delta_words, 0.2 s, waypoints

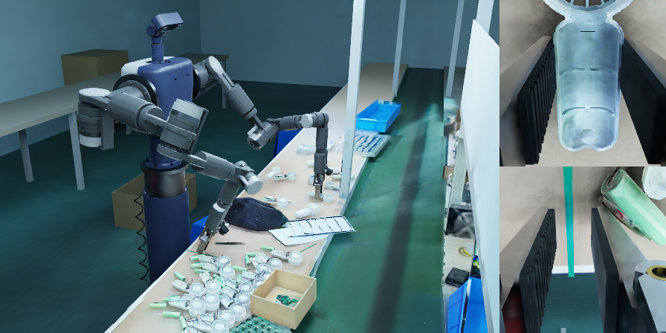R -162 844 1509, -39 91 16, -37 0 -93, 17. L 294 848 1976, -1 100 0, -34 0 -94, 29. Camera 872, 0 34 94, 100 0 0

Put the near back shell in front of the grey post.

R down 2 away 1 close 5 L close 4
